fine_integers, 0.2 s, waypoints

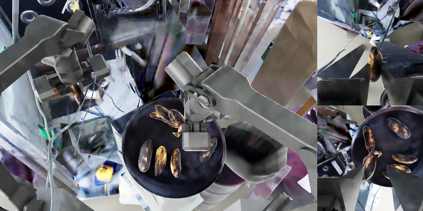R 243 -85 133, 22 14 -96, -97 -7 -23, 45. L 309 216 120, 3 6 -100, 53 -85 -4, 17. Camera -81 -28 810, 46 3 -89, 6 -100 0
24252,-8466,13256,-21209,19521,-933,4469,30852,21579,12024,-29715,-8447,-728,1704

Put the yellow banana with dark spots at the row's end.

23157,-10079,14630,-22861,17739,-898,4535,30866,21582,12020,-29710,-8459,-727,1644
